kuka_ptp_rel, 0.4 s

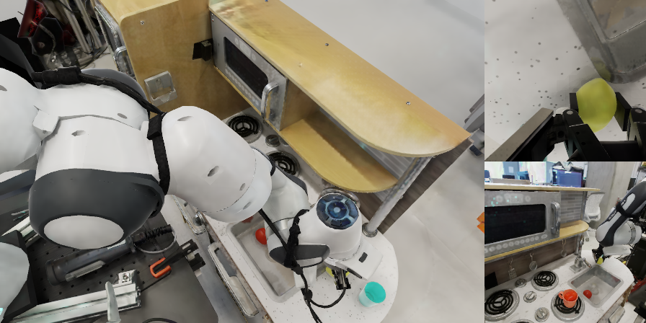R joints -22 72 -3 -78 3 164 2, 667 -298 88, 19 -10 -98, 45 89 0, 40. Camera 329 -398 912, 30 51 -81, 86 -51 0

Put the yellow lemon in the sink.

PTP_REL {A1 1.56, A2 -3.99, A3 -0.24, A4 -6.28, A5 -0.06, A6 2.22, A7 1.27}
GRIP(0.0)
